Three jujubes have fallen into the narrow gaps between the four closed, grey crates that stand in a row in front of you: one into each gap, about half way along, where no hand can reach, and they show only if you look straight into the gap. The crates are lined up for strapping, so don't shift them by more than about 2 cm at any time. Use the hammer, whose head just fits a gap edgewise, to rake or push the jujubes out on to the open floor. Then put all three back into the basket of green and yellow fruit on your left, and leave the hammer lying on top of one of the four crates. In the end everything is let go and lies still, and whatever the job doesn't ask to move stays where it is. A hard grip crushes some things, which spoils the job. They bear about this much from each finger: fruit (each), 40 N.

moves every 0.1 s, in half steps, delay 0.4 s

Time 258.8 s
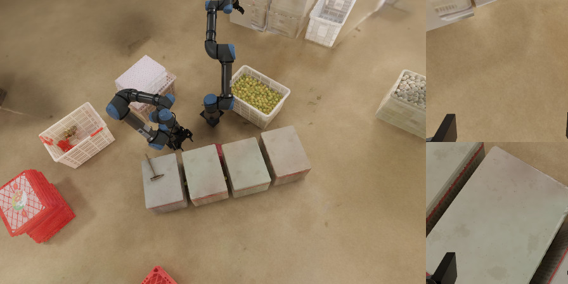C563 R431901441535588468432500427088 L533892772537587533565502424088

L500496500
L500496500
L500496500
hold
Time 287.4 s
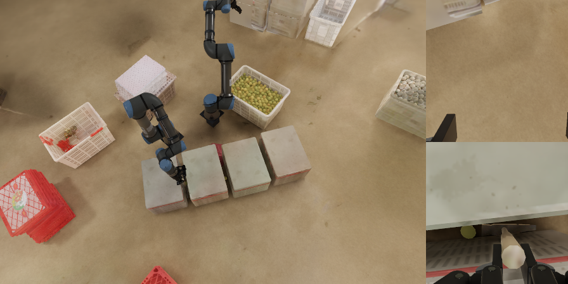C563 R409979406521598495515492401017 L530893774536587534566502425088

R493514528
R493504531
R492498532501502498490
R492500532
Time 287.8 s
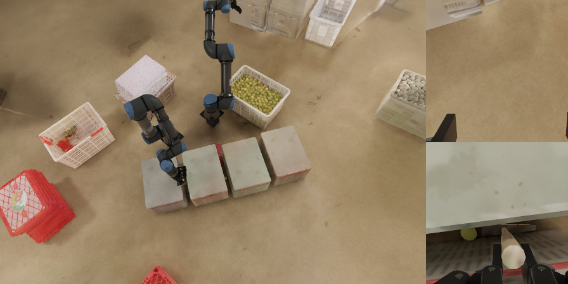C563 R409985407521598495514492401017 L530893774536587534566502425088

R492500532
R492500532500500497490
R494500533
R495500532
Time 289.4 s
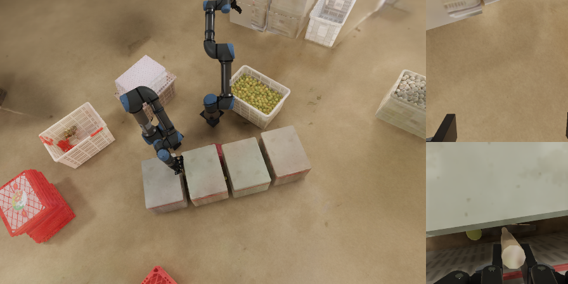C563 R403986430525597496511493401017 L530893774536587534566502425088

R491500534
R492500535
R492502535
R494502526
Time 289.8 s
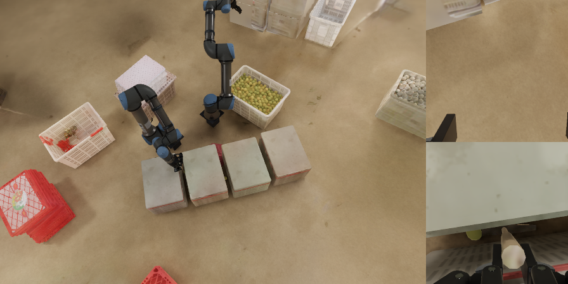C563 R402986435525597496511493401017 L530893774536587534566502425088

R494502526502500501490
R493500528
R491500534
R491500534503500500490
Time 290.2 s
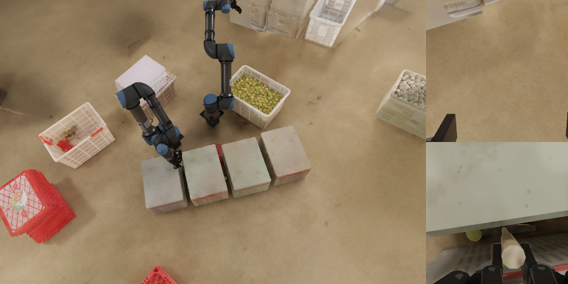C563 R401986441526596496511493401017 L530893774536587534566502425088

R492502532
R494502533
R494500533
R493500528
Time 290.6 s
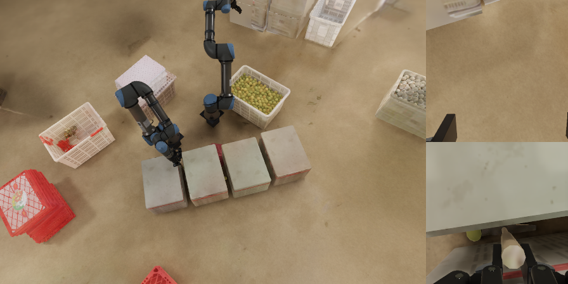C563 R399986446526597497511494401017 L530893774536587534566502425088

R495500522503508503490
R495502519502518504490
R496500520503524505490
R495500519502526504490
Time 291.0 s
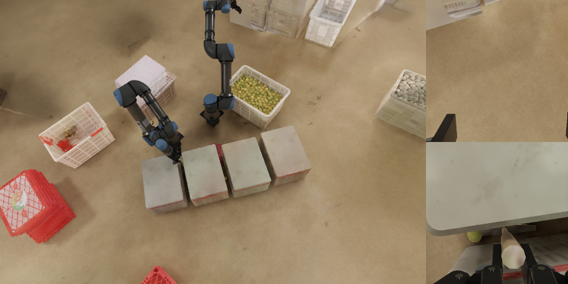C563 R398986452526597498511495401017 L530893774536587534566502425088

R494500523503520503490
R495502529503516500490
R494502533504512498490
R494500533505512497490
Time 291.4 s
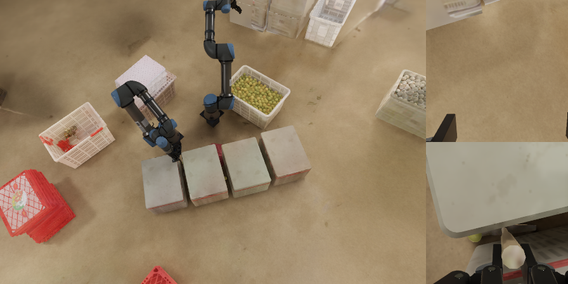C563 R397986456524597497501496400017 L530893774536587534566502425088

R496500525504508498490
R498500524503510500490
R501502527503512503490
R502502532503516503490
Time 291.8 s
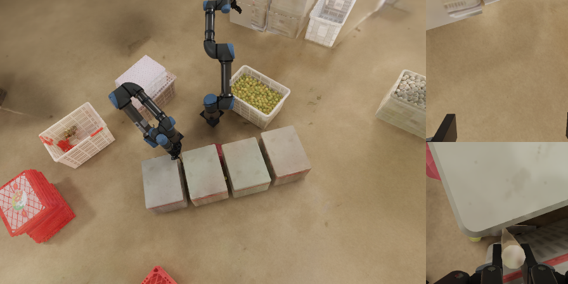C563 R396986461523597496490498400017 L530893774536587534566502425088

R502500530504514501490
R505500529503514503490
R506500531503516503490
R508500532502516504490
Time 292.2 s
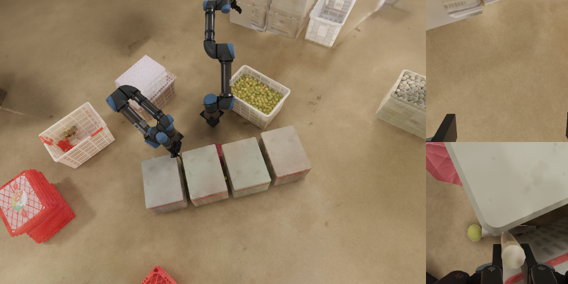C563 R396986466523597497483501401017 L530893774536587534566502425088

R511500527502516507490
R517500524504516511490
R522498520504516511490
R517498517504512508490
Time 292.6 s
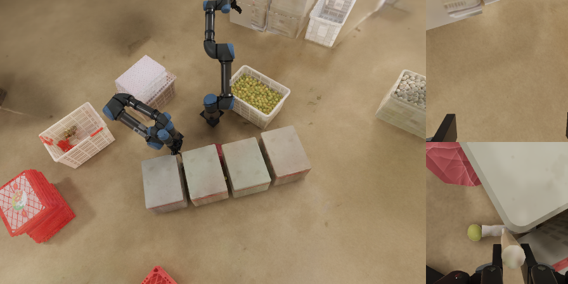C563 R397986471521598496474502403017 L530893774536587534566502425088

R517500511504510508490
R518500509504508508490
R518500509502510510490
R517500511502508507490
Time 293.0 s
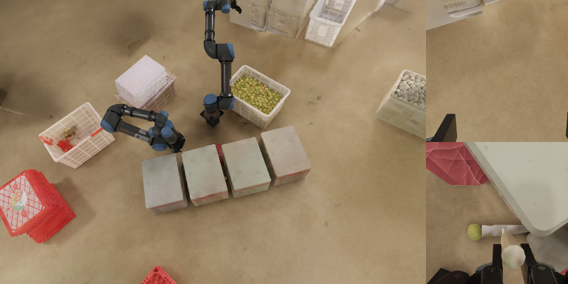C563 R400986475515599497464502407017 L530893774536587534566502425088

R514500508502508507490
R513500506503506505490
R510486500
R507476495
